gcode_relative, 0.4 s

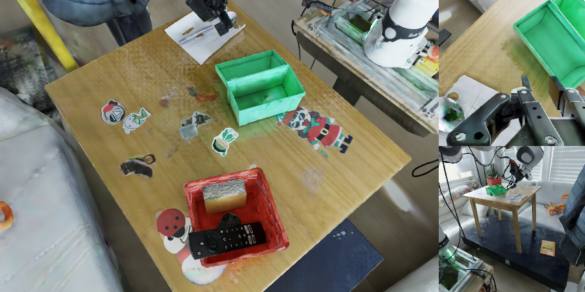R 556 -165 75, -11 70 -70, 81 47 35, 28. Camera 893 242 548, -28 -35 -89, -78 62 0

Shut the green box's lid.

G91 G1 X-33.8 Y39.4 Z4.0 A15.5 B13.5 C-17.7 S27.6
